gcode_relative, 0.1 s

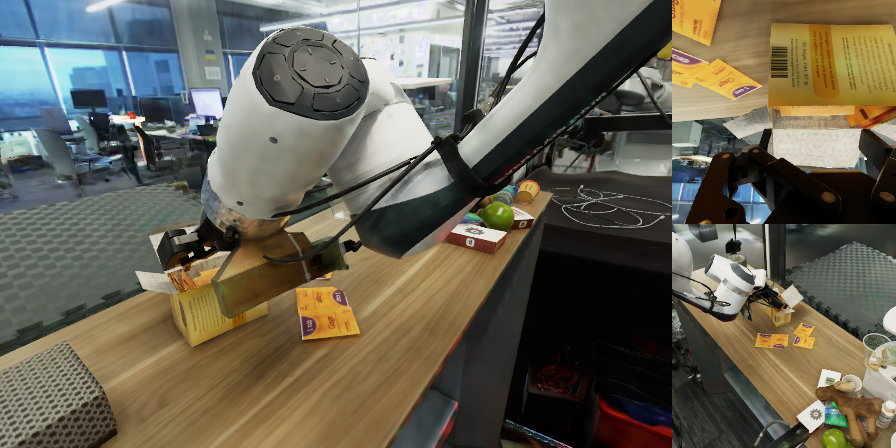R 786 168 95, 73 -16 -66, 22 98 1, 83. Camera 383 391 313, 59 -71 -38, -78 -63 -3

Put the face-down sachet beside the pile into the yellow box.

G91 G1 X-3.4 Y0.6 Z12.5 A0.4 B2.1 C0.1 S83.2
